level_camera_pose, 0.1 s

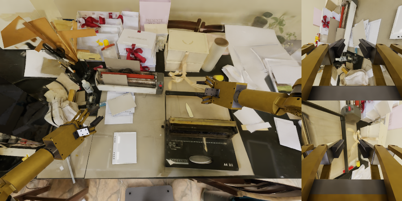R 244 498 337, -16 76 63, 7 -62 78, 43. L -219 552 228, 27 57 78, 20 76 -63, 40. Camera 703, 3 88 48, 100 -4 0
R561625334484576563507438578043 L445638307527557578520576437040

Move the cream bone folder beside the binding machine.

R561630335485579560523444580045 L446638307526557578520576438041
